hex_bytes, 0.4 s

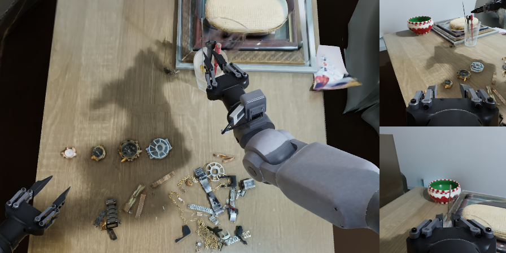R 42 995 496, -35 33 88, 93 0 37, 17. L -275 1047 219, 44 50 75, 86 0 -51, 45. Camera 1163, 0 95 32, 100 0 0

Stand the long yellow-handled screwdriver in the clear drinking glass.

91B7F15F280B7F57F7CC28008008008008008007E5
